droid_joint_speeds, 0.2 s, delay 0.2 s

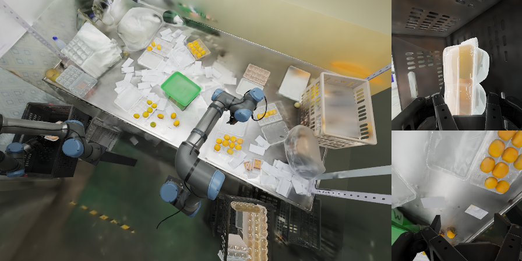R joints -100 -115 -70 -97 106 50, 596 -523 241, -16 30 -94, -89 -46 0, 88. L joints 44 -116 -126 -67 52 232, -9 793 -24, 78 7 -62, -61 -6 -79, 56. Camera 147 -480 1223, 27 11 -96, 38 -92 0

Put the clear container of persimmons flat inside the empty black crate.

[0.00, 0.00, 0.00, 0.00, 0.00, 0.00, 0.00, -0.02, 0.00, -0.01, 0.02, -0.02, -0.02, 0.47]
